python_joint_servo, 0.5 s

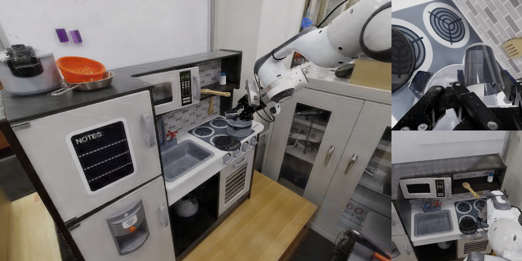R joints -30 47 7 -85 75 152 30, 778 -287 168, 74 24 -63, 62 -59 51, 49. Camera 228 446 586, 66 -57 -49, -67 -74 -3
arm.servo_j([-0.519, 0.828, 0.114, -1.485, 1.302, 2.648, 0.522])
arm.gripper.move(0.049)

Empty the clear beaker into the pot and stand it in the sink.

arm.servo_j([-0.574, 0.859, 0.160, -1.476, 1.481, 2.639, 0.667])
arm.gripper.move(0.008)
